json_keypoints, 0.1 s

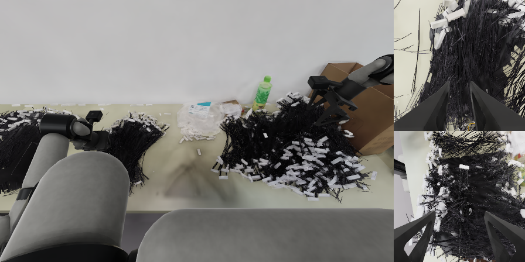R 476 -335 231, 5 37 -93, 99 -12 0, 79. L 470 432 80, 48 2 -88, 3 -100 0, 33. Base. Camera 64 62 582, 69 0 -72, 0 -100 0
{"right": {"points": [470.4, -378.9, 342.5, 426.7, -328.5, 231.1, 525.4, -340.6, 231.3]}, "left": {"points": [412.6, 429.5, 185.7, 470.6, 405.0, 80.1, 469.0, 458.1, 80.3]}, "base": [0.0, 0.0, 0.000]}

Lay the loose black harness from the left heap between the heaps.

{"right": {"points": [470.5, -379.0, 342.6, 426.5, -328.5, 231.2, 525.8, -340.7, 231.4]}, "left": {"points": [415.5, 429.1, 170.3, 472.9, 405.2, 64.4, 471.3, 457.0, 64.5]}, "base": [-0.1, 0.1, 0.000]}
